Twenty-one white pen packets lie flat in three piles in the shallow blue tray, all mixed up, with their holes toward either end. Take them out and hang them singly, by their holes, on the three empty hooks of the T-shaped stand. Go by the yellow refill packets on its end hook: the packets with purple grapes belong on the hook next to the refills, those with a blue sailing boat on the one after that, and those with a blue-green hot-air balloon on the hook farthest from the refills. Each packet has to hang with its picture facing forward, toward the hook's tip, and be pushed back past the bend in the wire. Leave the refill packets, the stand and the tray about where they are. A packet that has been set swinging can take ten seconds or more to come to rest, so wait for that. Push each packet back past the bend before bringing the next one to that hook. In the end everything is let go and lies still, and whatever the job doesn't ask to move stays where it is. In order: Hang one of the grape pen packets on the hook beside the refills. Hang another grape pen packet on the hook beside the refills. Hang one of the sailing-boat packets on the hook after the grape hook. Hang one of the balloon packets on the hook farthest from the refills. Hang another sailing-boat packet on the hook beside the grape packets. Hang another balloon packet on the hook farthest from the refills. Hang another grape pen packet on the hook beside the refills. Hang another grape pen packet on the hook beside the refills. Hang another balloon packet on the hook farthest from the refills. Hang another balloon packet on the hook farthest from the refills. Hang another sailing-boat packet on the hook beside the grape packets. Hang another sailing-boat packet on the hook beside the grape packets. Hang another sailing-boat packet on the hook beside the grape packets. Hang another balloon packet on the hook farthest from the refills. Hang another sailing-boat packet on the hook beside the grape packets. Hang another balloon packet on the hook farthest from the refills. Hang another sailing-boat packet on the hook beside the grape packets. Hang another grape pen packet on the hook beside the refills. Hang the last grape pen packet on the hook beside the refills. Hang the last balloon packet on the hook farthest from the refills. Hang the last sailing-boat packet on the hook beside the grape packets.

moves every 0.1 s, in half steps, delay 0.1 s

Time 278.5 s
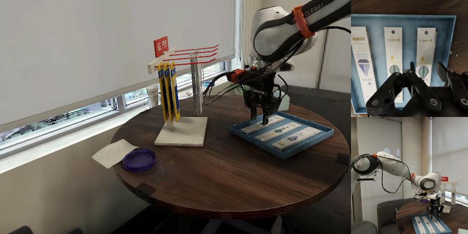C523 R565586433499600499449500586047e634486340

hold
hold
hold
hold
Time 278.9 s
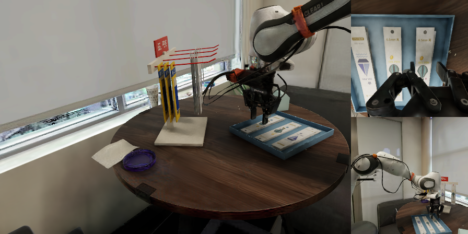C523 R565586434499600500450500586047e633486340

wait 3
R499506498
R499512498
R499518498
R498522497
R496520498500500500500
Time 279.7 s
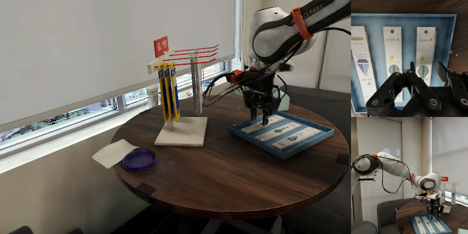C523 R565587434500600499450501586047e633486341

R496514498
R494508499
R494504499
R494502499
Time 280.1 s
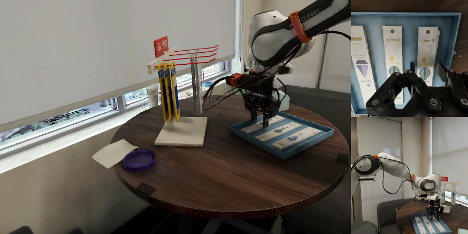C523 R565589433501600499450502586047e632487341

R494502499
R494502499
R496502501
R496502501
R497502500
R498504497
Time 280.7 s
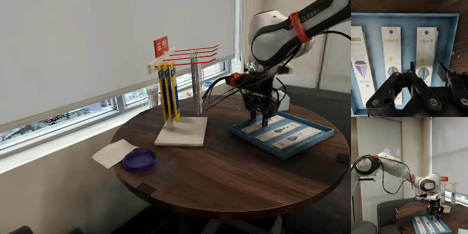C523 R565588434501600499450501586047e632487341

R499504496
R502504496
hold
hold
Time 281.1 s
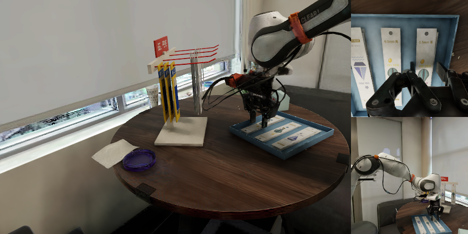C523 R564589434500600500450500586047e632487341

hold
hold
hold
hold
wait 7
